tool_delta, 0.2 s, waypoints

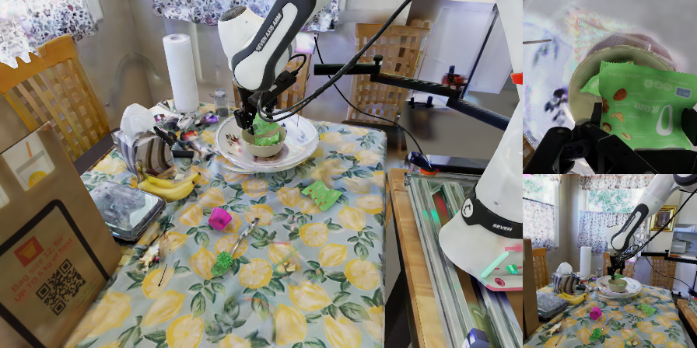R -2 538 843, 18 97 17, -71 25 -66, 74. Camera 664, 0 66 75, 100 0 0

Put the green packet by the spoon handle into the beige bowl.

R485482531502504514461
